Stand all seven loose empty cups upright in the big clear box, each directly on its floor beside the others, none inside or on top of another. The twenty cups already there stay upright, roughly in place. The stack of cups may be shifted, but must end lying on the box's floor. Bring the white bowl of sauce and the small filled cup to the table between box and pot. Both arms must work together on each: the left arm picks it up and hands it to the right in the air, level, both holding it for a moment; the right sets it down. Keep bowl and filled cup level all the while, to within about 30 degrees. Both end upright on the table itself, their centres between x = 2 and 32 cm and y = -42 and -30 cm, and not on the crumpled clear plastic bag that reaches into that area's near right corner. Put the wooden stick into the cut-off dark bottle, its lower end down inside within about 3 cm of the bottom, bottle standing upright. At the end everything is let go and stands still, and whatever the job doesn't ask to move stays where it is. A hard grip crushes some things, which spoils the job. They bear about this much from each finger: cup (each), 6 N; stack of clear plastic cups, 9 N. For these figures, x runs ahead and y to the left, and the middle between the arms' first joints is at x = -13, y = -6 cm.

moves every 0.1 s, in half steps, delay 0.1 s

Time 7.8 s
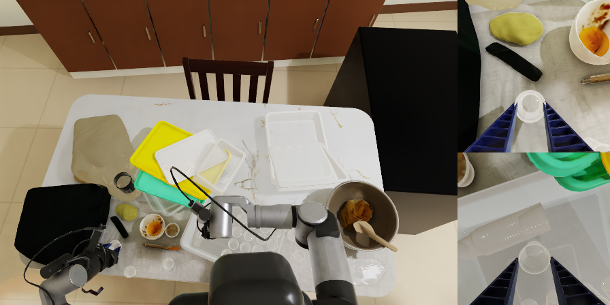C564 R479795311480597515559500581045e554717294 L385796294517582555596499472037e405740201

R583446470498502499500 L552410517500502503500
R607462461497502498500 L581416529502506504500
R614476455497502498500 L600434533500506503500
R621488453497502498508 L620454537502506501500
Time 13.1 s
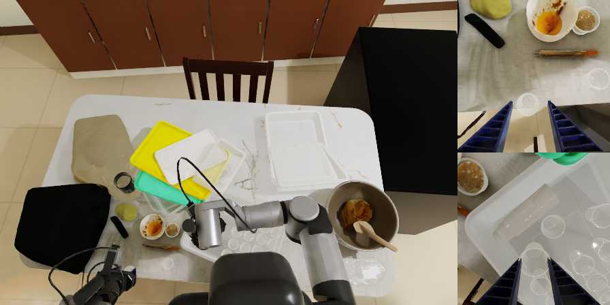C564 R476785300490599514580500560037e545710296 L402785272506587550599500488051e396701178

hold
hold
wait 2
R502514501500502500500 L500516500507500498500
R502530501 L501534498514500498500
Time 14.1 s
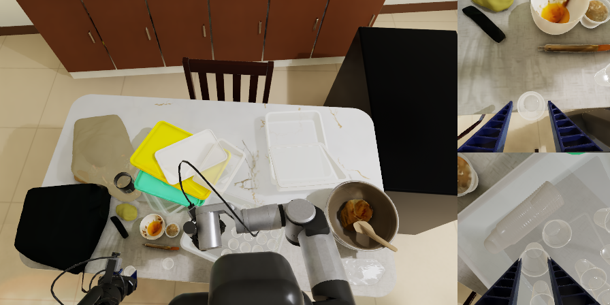C564 R476794301490598514581500559037e544713294 L402796271507582557599500488051e401706174

R501520498 L500514500500500500483
R501514498 L501506498498500499483
R500508500500502500508 L500502500500500500491
R500504500500502500508
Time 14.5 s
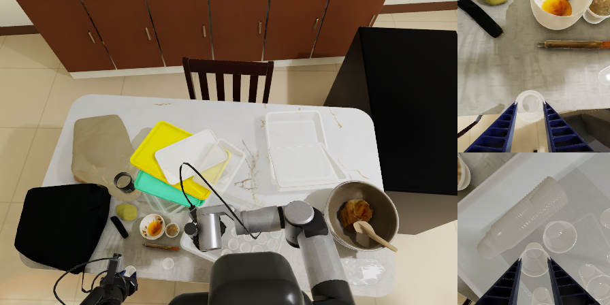C564 R476797301490598514581500559040e544714294 L402798271507582557599500488038e401707174

R508482499500500500505e510482510 L500482500
R517462500502498501500e522472514 L502460501
R562450507505494504500 L514422518497502500500
R603448503506490505500 L527396530494504501500
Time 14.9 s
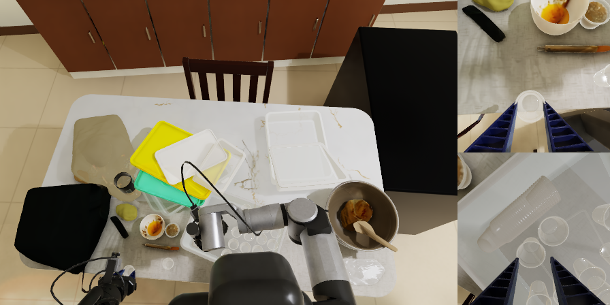C564 R482790301488598515580500560045e553711295 L403790272507583556599499489038e398705178

R630464500506490505500 L551402561488510503500
R632480494505488506500 L569426582481512506500
R638492496506488505508e655490454 L582450604477514508500e392508714
R635496497506488505508e653486433 L589476605472514507500e421482758
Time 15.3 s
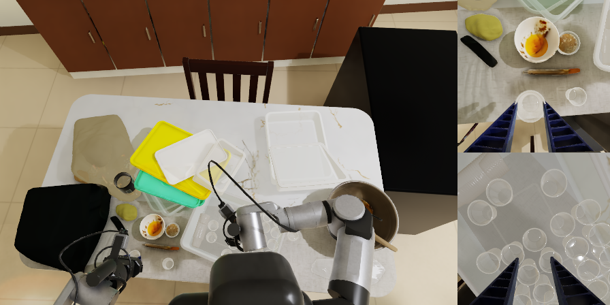C564 R510785302484597520575499566048e582704291 L416775286508590543599499484038e385703199

R636500495505490506500 L589488607477514508500e470504753
R638500499505490506500 L593490613479514512500e521548741
R637500498505490506500 L611492616488516509500e554574721
R634500498505492506500 L633490623498518506500e580574703
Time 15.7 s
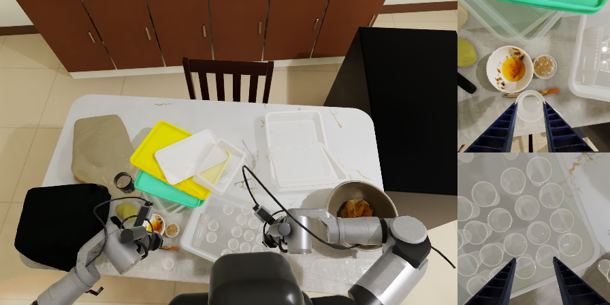C564 R538785303477595522569500573052e608696274 L431775303509595531597498478038e382709236

R600502497503496502500 L648490606512520501500e585562659
R568502496502498501500 L642492577522518497500e575548597
R530500497 L630502540526516492500
R516502499 L632504524528516489500
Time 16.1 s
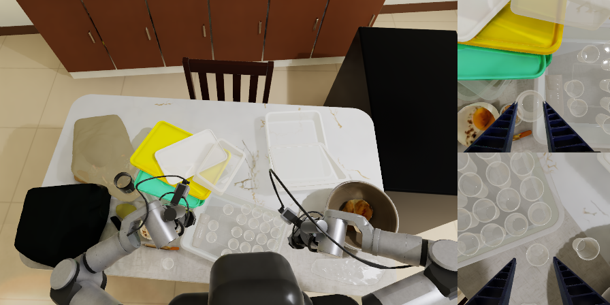C564 R552785302474594523566500575052e618686261 L457773320514590541594501467038e395721259

L625526514520516490500
L614548511516514492500
L564554505508508496500
L525554496
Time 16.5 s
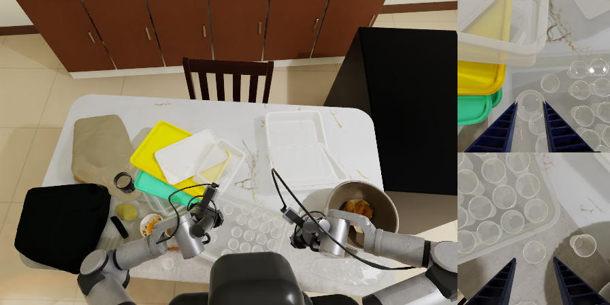C564 R553785302474594523566500575052e618685260 L481779324524582552591500458038e406731263

L502530501
L501512496
hold
hold
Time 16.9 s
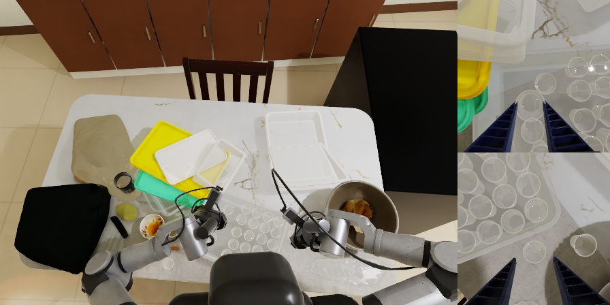C564 R553785302474594523566500575052e618686260 L483784324525582552590500457038e408734262

R500518500 L498516499
R500534500 L498530499
R500550497 L498546496
R500560500 L500550497
R500546497 L498544496
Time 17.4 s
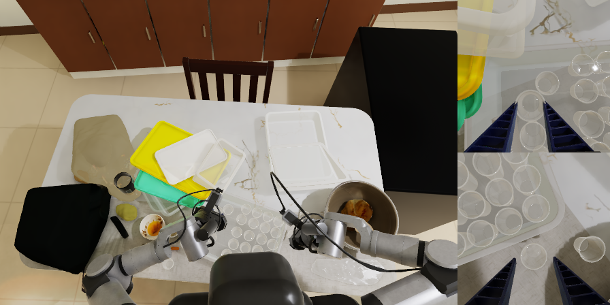C564 R553793302474594523566499575052e618690261 L483790324525581552590500457038e408735260

R500528497 L498534496
R500512500500502500483 L498522499
R500506500500502500483 L498514499
R500502500500500500490 L500506500500500500508
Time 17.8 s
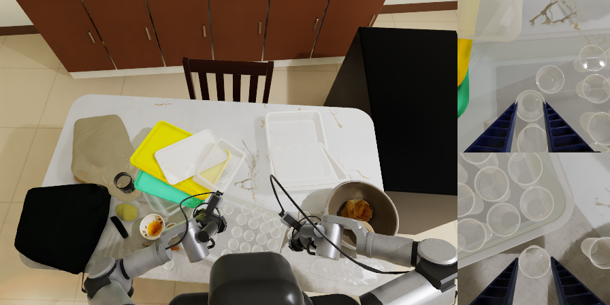C564 R554798302474594523567500575041e617694262 L482796323525582552590500457038e408737258

L501504498499500502508
R500478500 L495482494499500502505
R500458500 L488462489496500502500
R495420506 L457446460488500506500
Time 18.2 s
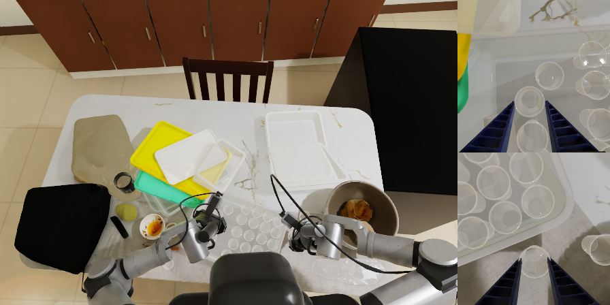C564 R554795301475594522567500574037e618692262 L481795322524583550590500457044e407736258

R494394505 L427442430480502510500
R455414506 L409458414476502512500e439458471
R419446504 L403476409475502514500e438460459
R378472499 L399492401472500514507
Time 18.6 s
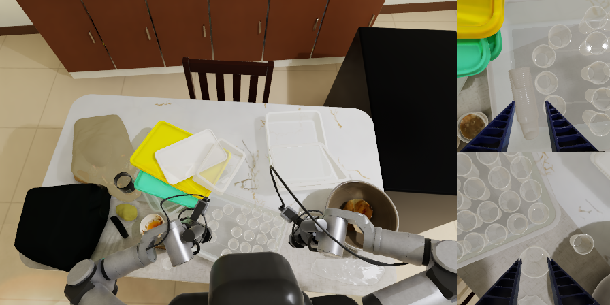C564 R549779302475594523568500574037e616686263 L466786306518592536590500456044e397728255

R365488503e421592601 L399496401474502515507
R356496499e399596601 L401498403474502515500
R358496498 L401498405474500515500
R360496500 L428498433480500510500
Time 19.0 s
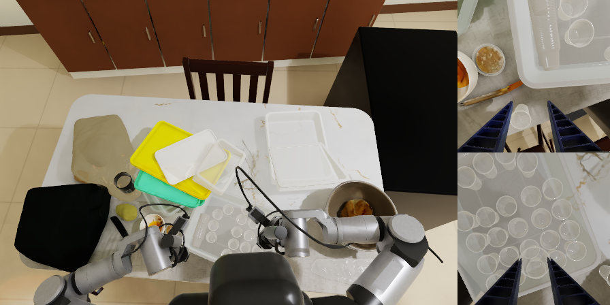C564 R521777301475594523567500574037e599701282 L445785285508598516589500455051e386717245

R362496501 L454500455488500506500
R373508502 L478500479
R385520503e382540521 L493498492
R433534502e430540503
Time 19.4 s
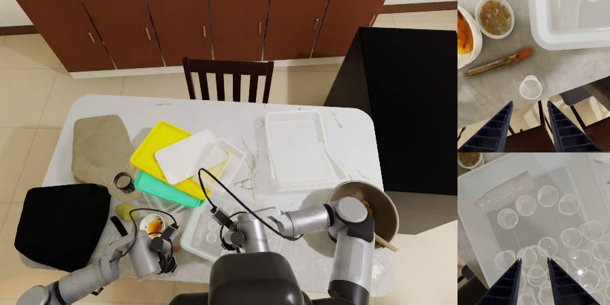C564 R493778300474594523566500575037e574710294 L437785277504600508590500455051e381709240

R474542501
R497530500
R500508497
hold
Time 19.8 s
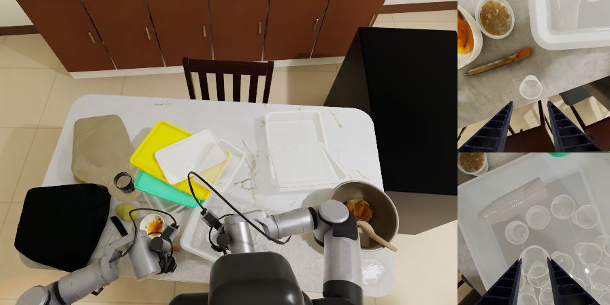C564 R487784301475594523567500575037e566715294 L436785277504600508589500455051e381709240

hold
R500514500 L500518500
R500530500500496500500 L500534500
R502544497 L501552496
R501548498 L501560496
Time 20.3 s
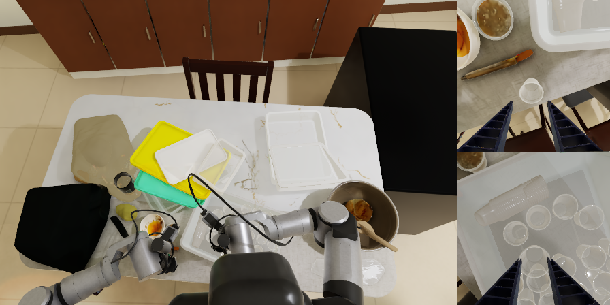C564 R487788301474594523565500576037e566717293 L436790278504600509589500455051e382711239

R502542497 L500546493
R501532498 L499528494
R498520499 L500514500499500502484
R498512499 L500508500499500502484
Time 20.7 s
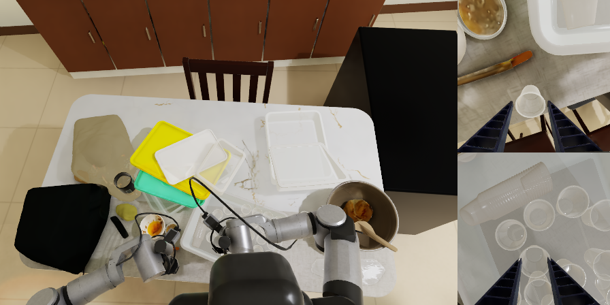C564 R487796301474594523565500576037e566720291 L437798277504600508589500455044e383716238

R498504499500498500509 L500502500500500500491
R500502500500498500509
R504484501500500500505 L500482500
R509464502 L502464501
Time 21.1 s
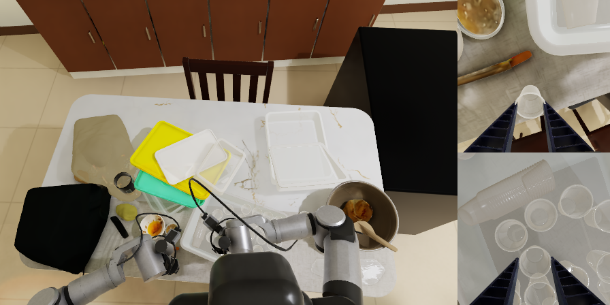C564 R488796300474594522565500576045e567720291 L437797277504600507589500455038e383716238

R542440514497494498500 L523428512502490501500
R576430522496490495500 L544402518502480501500
R604444535498490493500e591456489 L583414533504470498500
R613462533496486492500e595464474 L607440541504458498500
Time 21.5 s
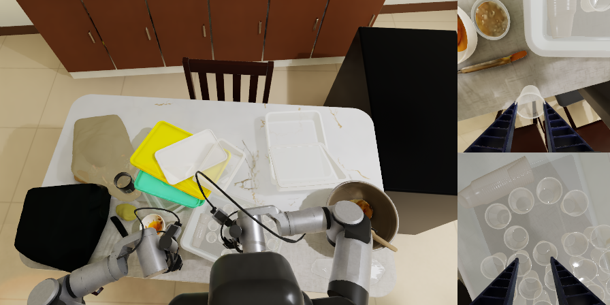C564 R499786303476595518561500579045e577712292 L443783278502600507594500467038e387716247

R624480531494488491507 L623472540501454498500e604530631
R623486533494488491507 L623492543502452501500e606496625
R624494531494488491500 L616512539500456503500
R626498535494488491500 L612526537502456501500
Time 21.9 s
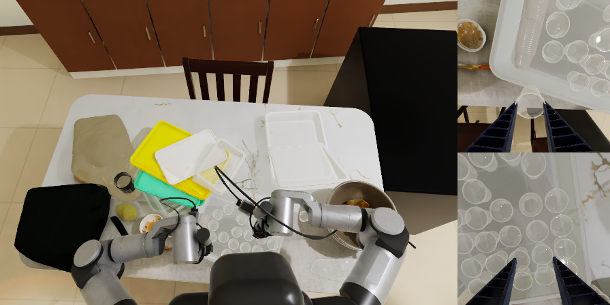C564 R528781310482598511550500587051e597703284 L471778288500600509600500506038e408722272

R628502533493488490500 L570534523499470502500e567504538
R626504535496490489500e547480458 L532538511499488502500e526490519
R622508534496490489500e537488460 L509524504
R618510529494490491500 L502508501
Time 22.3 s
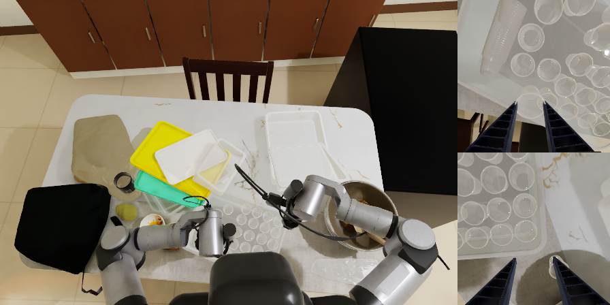C564 R551782316487599506541500591051e607698276 L481784290498600508598500520038e419723279

R586514522498494493500 Le494470515
R552518514499498494500 Le493460520
R521512506 L495498504
R507504500
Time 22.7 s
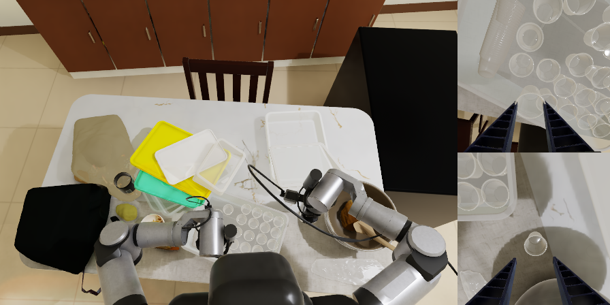C564 R567785320492600503537500593051e610696273 L481784291498600509598500520038e419719281

hold
hold
hold
hold
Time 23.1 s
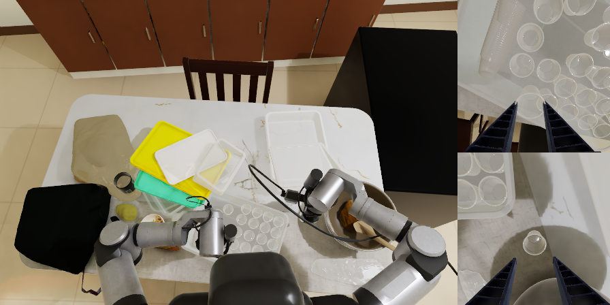C564 R567785320492600503537500593051e610696273 L481784291498600509598500520038e419719281

hold
hold
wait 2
R502516501 L501516498
R502534501 L501532498
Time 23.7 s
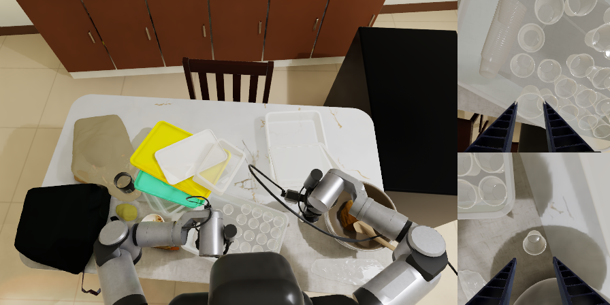C564 R567786320492600504537499593051e610697273 L481785291498600509598500520038e418719281

R500552497 L500544497
R498560499 L500550497e499496502
R500546497 L500542497e498488506
R500526497 L493530502
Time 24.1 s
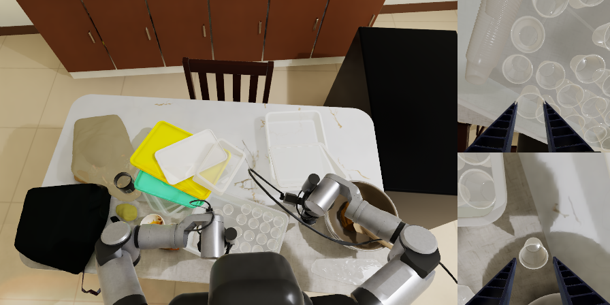C564 R567795320492600504537500593051e609701273 L482793290499600508598499520038e418720280

R499510502500500500484 L498520503
R497506500499500502484 L498514499
R500502500500500500491 L501508498500500500507
L500504500500500500507
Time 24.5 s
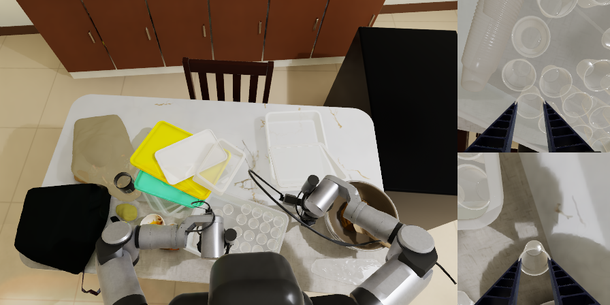C564 R567798320492600503537500593037e609703273 L481797291498600509598500520039e418719281

R496480499 L497484500500500500505e497478510
R494460498 L494468501e493468512
R469422502502504501500 L464444515513500500500
R444396501502508501500 L434428521520498500500
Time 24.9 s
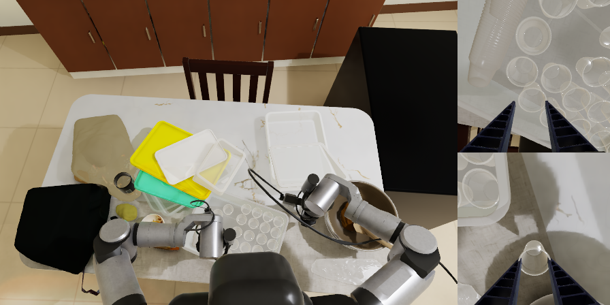C564 R566792319493600502538501592037e608701274 L479792291498599510598500521044e415715281

R407406500503510502500 L408440526527500500500
R387428497503514500500 L396458529533500500500
R367454490502514501500e426528562 L385478523533498500486
R363470492502516501500e412532564 L383488522533498500486
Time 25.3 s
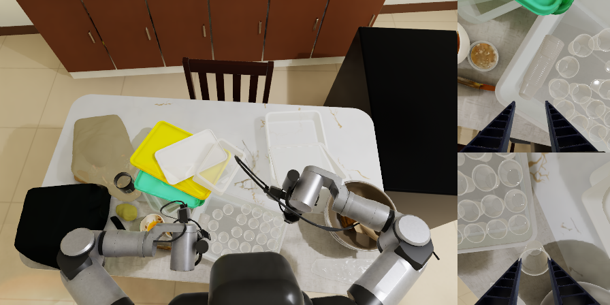C564 R544775318493600504550500587037e598699283 L456781299498594535597494522039e395702268

R360486490499518502500 L381498518530498500492
R363494492502518501500 L380502520532498501500
R366504492503516500500 L377506520530496503500
R367510490501516498500 L378510516529494502500
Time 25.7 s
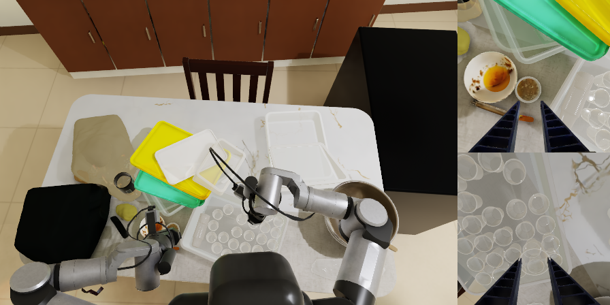C564 R518774315493600505560500580037e580704293 L435779305498583555597489521031e381691248

R374526491500518500500 L377514517529492502500
R380540493500518500500e384508511 L378520516526492502500
R425544496500512497500e425506503 L413524509516494502500
R469542502 L443526502508496503500
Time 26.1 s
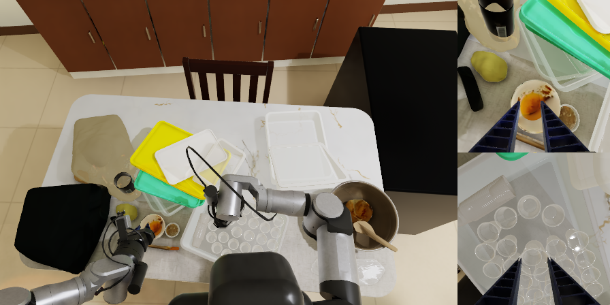C564 R493780313493600506570501572037e558707297 L412781310495569572596484522031e378682235

R492524504 L477514500
R497508498 L490508497e499510492
Le499508492
hold
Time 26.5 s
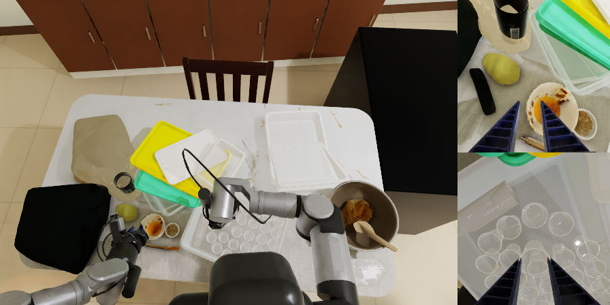C564 R491784313495600506571500571037e553709297 L407783310494568573596484523031e377683233

hold
hold
hold
hold
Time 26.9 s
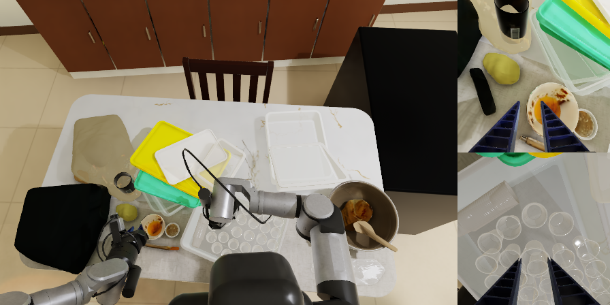C564 R491784313495600506571500571037e553709297 L407783310494568573596484523031e377684233

hold
hold
R500514500 L503518500
R501530498 L503534500
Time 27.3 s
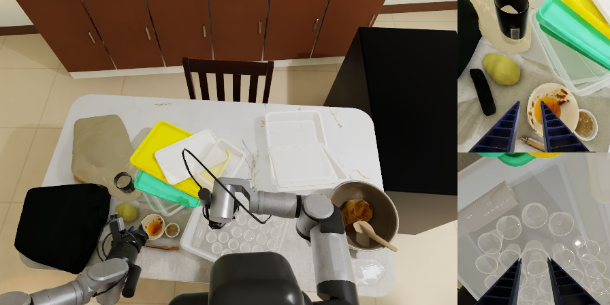C564 R490785313494600506570500571037e553710297 L408785310494567574596484523031e377686233

R502544497 L500550497
R502548497 L496560495
R504542498 L496546495
R504532498 L495528496
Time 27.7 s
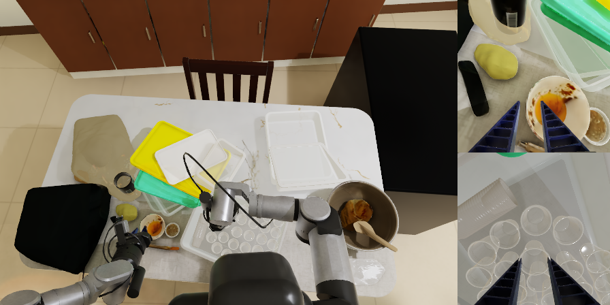C564 R490793313494600506570500571037e553713296 L408794310494567574596484522031e377693234

R501520498 L497512500500500500469
R501512498 L497506498500500500469
R502506501500500500508 L500502497500500500484
R502504501500500500508 L500502497500500500495
